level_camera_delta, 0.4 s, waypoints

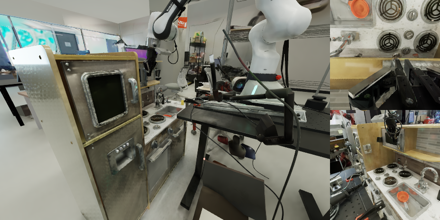R -111 91 867, -20 97 11, -50 -1 -87, 13. Camera 428, 0 38 92, 100 0 0

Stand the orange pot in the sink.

R571474467501502501551
